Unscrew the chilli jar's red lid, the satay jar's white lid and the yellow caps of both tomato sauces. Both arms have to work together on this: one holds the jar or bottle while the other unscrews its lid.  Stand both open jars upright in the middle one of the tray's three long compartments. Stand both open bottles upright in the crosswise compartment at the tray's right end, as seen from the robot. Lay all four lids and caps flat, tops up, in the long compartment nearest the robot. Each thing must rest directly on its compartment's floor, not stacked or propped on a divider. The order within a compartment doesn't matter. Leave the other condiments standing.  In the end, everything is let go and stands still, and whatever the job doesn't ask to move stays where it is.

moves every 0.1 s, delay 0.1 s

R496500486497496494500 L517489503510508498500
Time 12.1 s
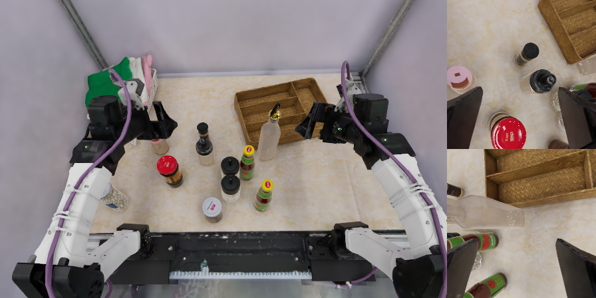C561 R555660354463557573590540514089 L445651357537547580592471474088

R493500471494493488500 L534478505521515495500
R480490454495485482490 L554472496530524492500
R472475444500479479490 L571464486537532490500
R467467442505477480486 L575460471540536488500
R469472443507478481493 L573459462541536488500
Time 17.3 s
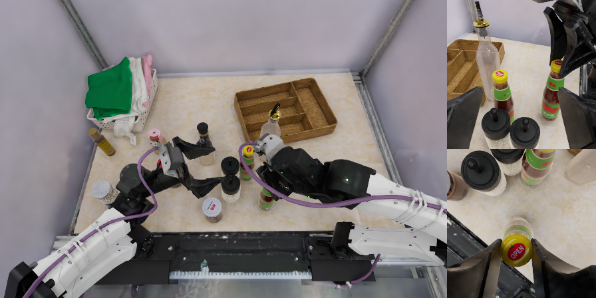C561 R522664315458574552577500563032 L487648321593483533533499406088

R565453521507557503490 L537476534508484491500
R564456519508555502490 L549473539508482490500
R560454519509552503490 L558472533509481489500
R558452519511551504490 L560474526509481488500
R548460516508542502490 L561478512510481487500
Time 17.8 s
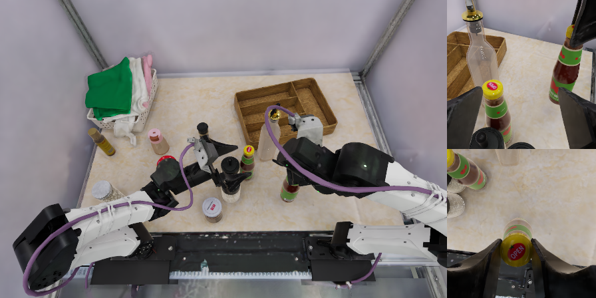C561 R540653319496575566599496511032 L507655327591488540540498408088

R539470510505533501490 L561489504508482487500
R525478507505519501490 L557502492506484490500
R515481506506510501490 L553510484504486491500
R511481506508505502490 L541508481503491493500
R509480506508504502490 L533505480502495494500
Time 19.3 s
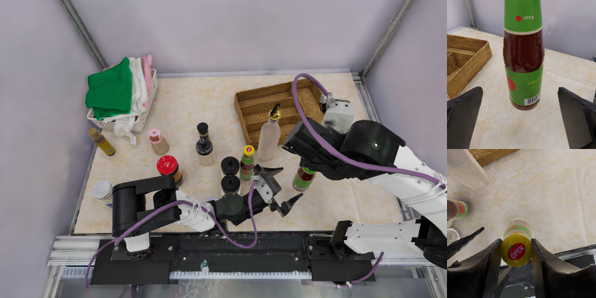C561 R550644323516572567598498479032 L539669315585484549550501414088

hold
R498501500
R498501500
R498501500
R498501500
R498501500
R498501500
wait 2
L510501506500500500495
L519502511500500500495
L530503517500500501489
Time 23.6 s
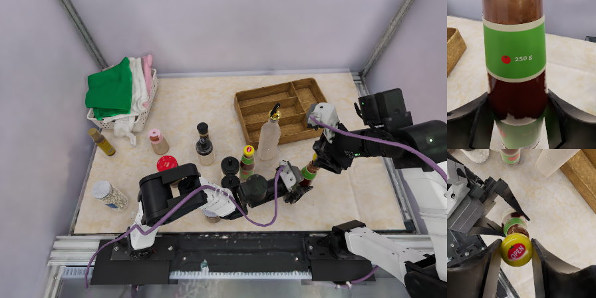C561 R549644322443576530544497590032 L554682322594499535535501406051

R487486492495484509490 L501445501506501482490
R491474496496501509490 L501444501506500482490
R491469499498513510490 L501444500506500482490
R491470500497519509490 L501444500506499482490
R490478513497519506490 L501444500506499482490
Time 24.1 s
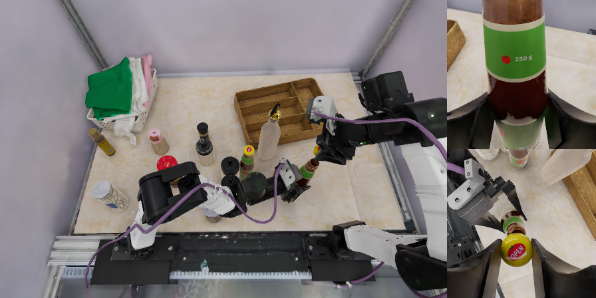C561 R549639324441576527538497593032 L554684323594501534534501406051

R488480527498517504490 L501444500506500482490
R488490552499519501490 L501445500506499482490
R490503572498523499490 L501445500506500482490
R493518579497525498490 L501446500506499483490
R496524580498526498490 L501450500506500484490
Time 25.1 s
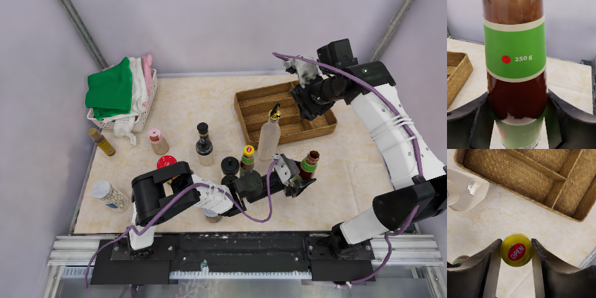C561 R551652366477584549579487560032 L554669323593485534535500406051

R515551564504528498490 L502505500
R519558560504529498490 L502507500
R521563558504529498490 L502508500
R519566547504524499490 L502508500
R516566539503520500490 L502508500
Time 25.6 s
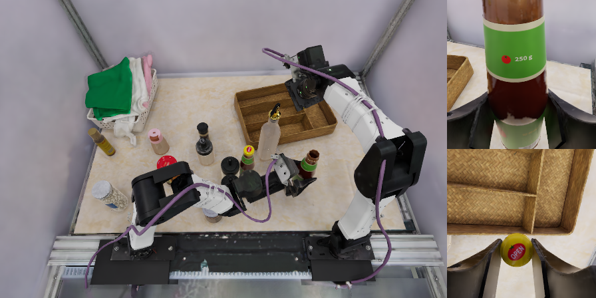C561 R558674389505583556593476527032 L554668323592483534535500406051

R509561518499511501490 L502507500
R503553503495504502490 L502507500
R500535497495500504490 L502505500
R498521497497500505490 L501502500
R497512500498500505490
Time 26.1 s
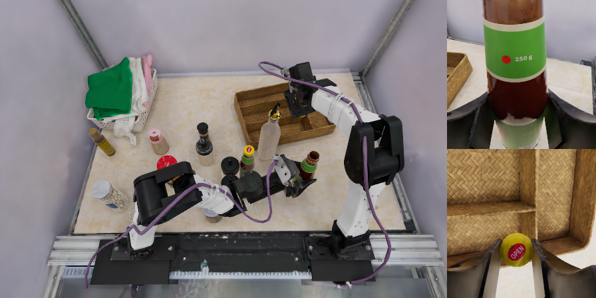C561 R561690392513584553594472520032 L554670323593484534534500406051

R498512500498500505490
R498512498497499505490
R498512497497499505490
R498512497497499504490
R496510497497499504490
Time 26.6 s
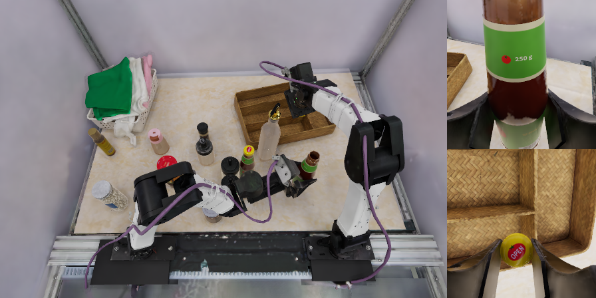C561 R562691392512584553595474519032 L554670323593484534534500406051

R495507498498499503490
R496503499
R498501499
hold
hold
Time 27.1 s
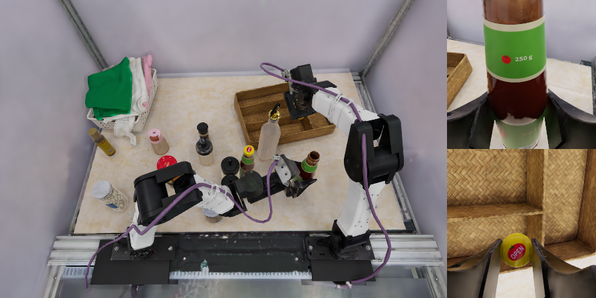C561 R560693391509585552595477521032 L554670323593484534534500406051

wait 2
R504501502501498500490
R507503503502497500490
R507509507504497500490
R505513510505497500490
R501520509504497500490
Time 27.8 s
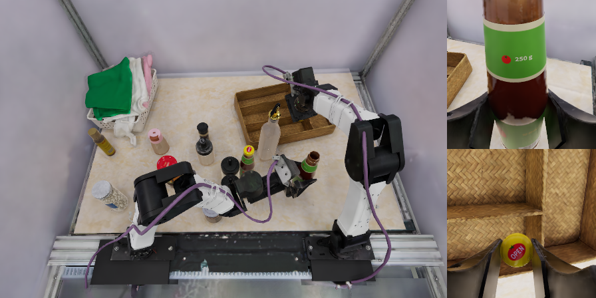C561 R562697391509585552595478520032 L554670323593485534534500406051

R499527506502497499490
R500536501
R501541497498498498490
R501531499
R500518505
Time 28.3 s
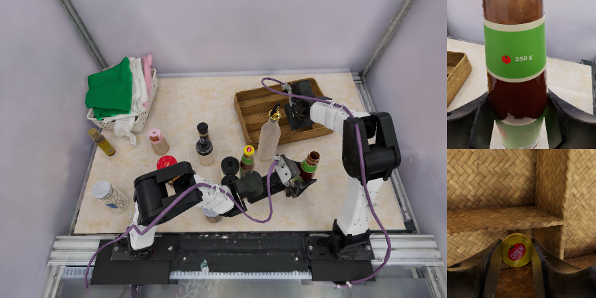C561 R563709390509586550595478521032 L554670323593485534534500406051

R499505507503498499490
R500506503
R501506500499498499514
R501506498498498498508
R501506498498498498506
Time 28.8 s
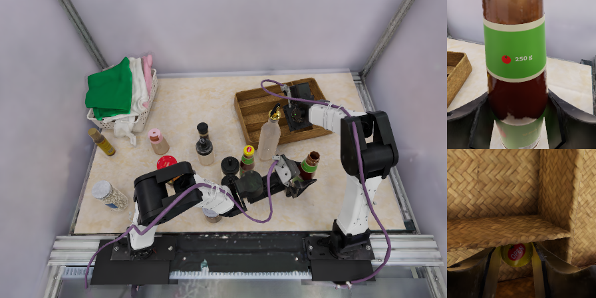C561 R562710392508584554595478520037 L554670323593485534534500406051

R500507496497498499500
R500507496497498499500
R501507496497498499500
R501507496497498499500
R502495492495499498500
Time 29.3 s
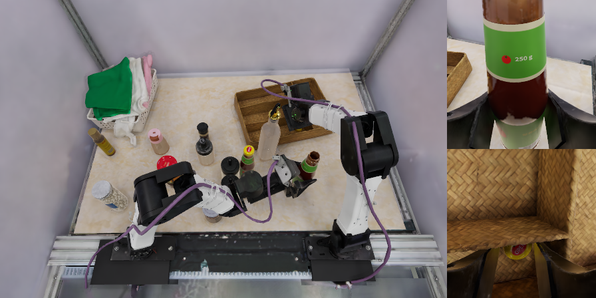C561 R562710392508584554595477521040 L554670323593485534534500406051

R503482488493499498500
R502465483491499498500
R501448481490498499500
R502426489496497503500
R504408496503496507500
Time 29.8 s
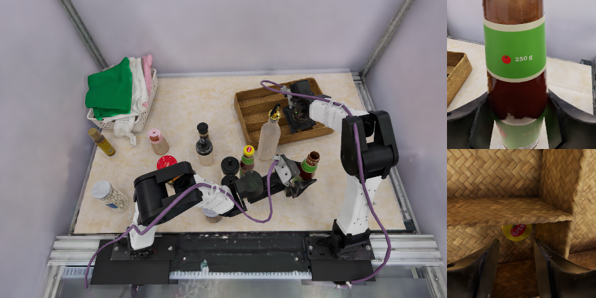C561 R563707387509590542594479527039 L554670323593485534534500406051

R515395494509497512500
R526388490512497515500
R532389481513498516504
R531393474514497515500
R524398464514496514506
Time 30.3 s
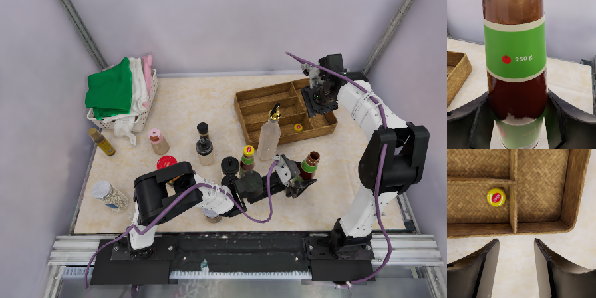C561 R573679385498588548596489525041 L554670323593485534534500406051

R519402457515495514500
R514403451516494513500
R511404446517494512500
R504408439518496510500
R498413433518497510500
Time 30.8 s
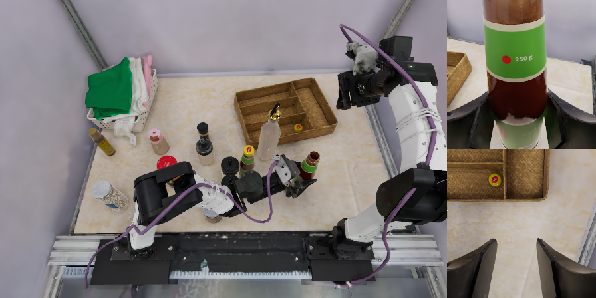C561 R585647369484578561597501524045 L554670323593485534534500406051

R486426427514501508507
R478435423511504507507
R464454424506505505507
R455470424503506505500
R453487431499506504500
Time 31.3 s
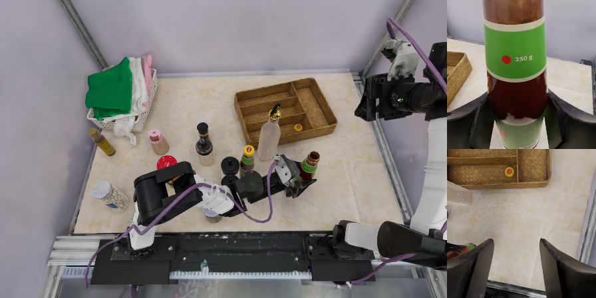C561 R578628344481570569597504522053 L554670323593485534534500406051

R460500438497508503500
R473511448496510501500
R482516458496512500500
R490514467500513499505
R495511473504514499505
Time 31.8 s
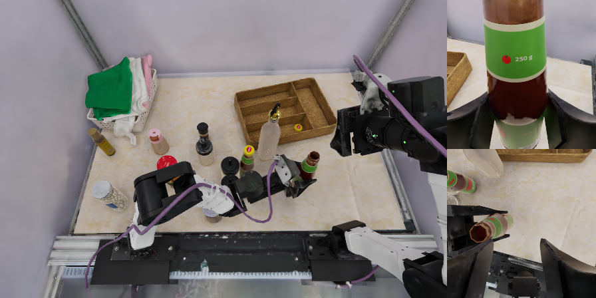C561 R562632325479575563596505526054 L554670323593485534534500406051

R498508479509513499500
R499505484512513500500
R499502489515512502500
R499500494517511504500
R495501493516504505500
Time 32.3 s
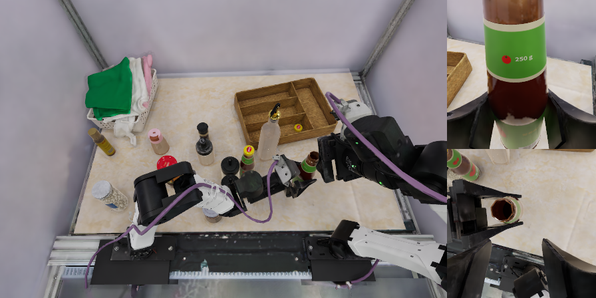C561 R553639314481572567596498529058 L554670323593485534534500406051

R492501491515498505500
R496496496512500506500
R502492502509504506500
R508489508507508507500
R509490508506508505500
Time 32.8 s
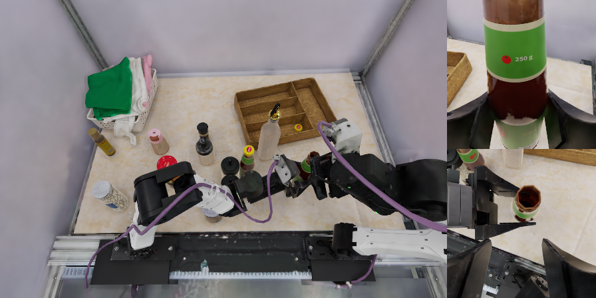C561 R550641310474566570593497537058 L554670323593485534534500406051

R508490506506507505500
R507490506506506505500
R506491505505505505500
R504493503503503503500
R501496502502501502500
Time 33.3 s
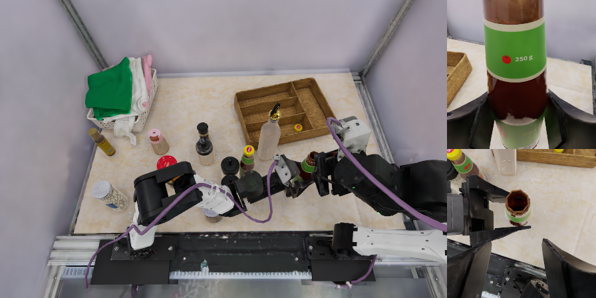C561 R552640312477562575595499531058 L554670323593485534534500406051

R499498501
R498498500
R498499499
hold
hold
hold
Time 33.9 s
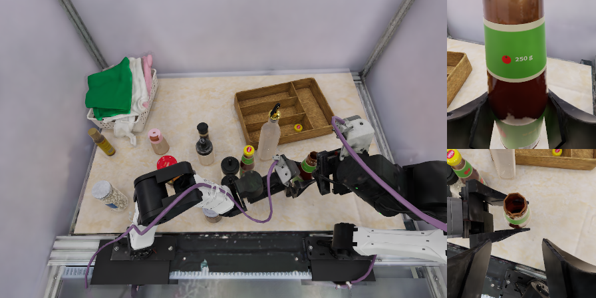C561 R552639312477561576595499530058 L554670323593485534534500406051

hold
hold
R497505508
R495510515
R491517525499499500496
R486523528498496500500
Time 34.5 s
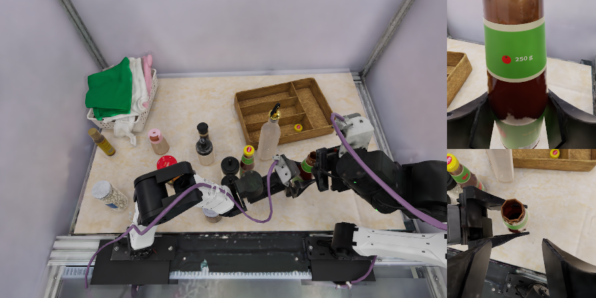C561 R553641316481561577597499525057 L554670323593485534534500406051

R481521527499493501494
R477517524500490502500
R479510516500490502500
R484505510500492502500
R488503504500493502500
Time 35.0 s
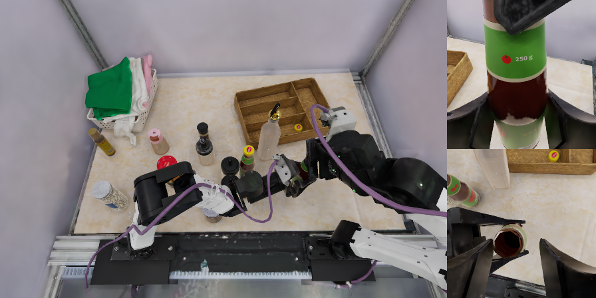C561 R549647324480562576597499526052 L554671323593485535535500406051

R492503501500494501500
R495504500499495501500
R496505500499496500500
R497505499499497500461
R497503499499498500461
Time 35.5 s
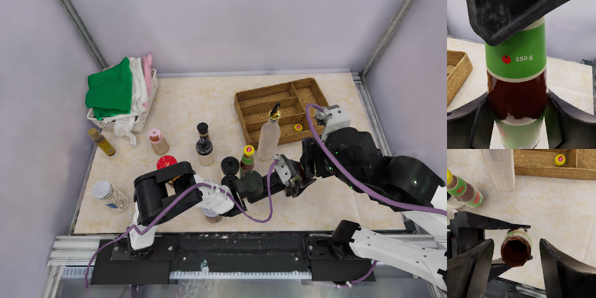C561 R548648325477562575596499529047 L554671323593485535535500406051

R498501499500499501472
R498500499500499501481
R498500499500499501481
R498500500500499500481
L500509499499500503490
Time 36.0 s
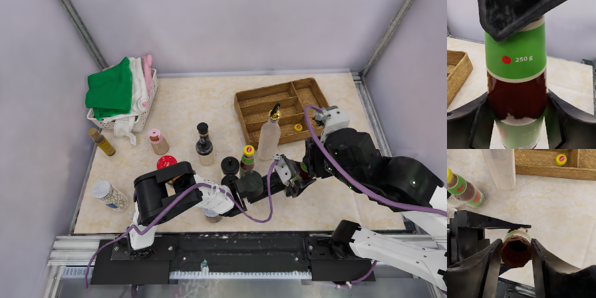C561 R548648325477562575595499530033 L554671323593485535535500406051

L500518498498500506490
L499528498497500509490
L498537498496500512490
L498537498496500512537
L498536498496500512537
L498536498496500512532
R502491503503502502490 L498544498495500514500
R503487505505503503490 L499552498494500516500
